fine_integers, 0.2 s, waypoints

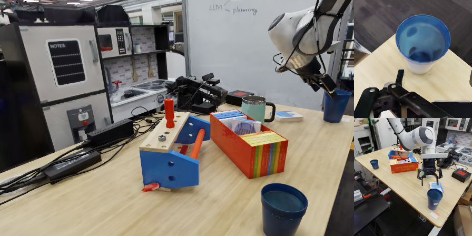R 402 -411 123, -48 -45 -75, -69 73 0, 89. Camera 302 567 360, 61 -70 -36, -76 -64 -5
40180,-41144,12257,9069,-22795,3450,8856

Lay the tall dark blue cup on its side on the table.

41127,-42247,11503,9452,-22653,3393,8860
